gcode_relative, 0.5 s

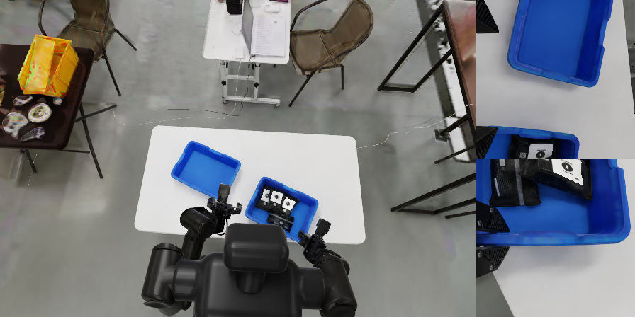R 226 -290 61, 39 -2 -92, -38 -91 -14, 17. L 335 97 190, 50 -7 -86, -15 -99 -1, 104. Camera 23 33 1507, 37 2 -93, 6 -100 1

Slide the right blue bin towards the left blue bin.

T1 G91 G1 X-32.8 Y69.7 Z-0.8 A0.3 B0.1 C0.8 S0.0
T2 G91 G1 X-12.3 Y-106.0 Z-67.3 A1.1 B6.9 C-2.0 S103.8
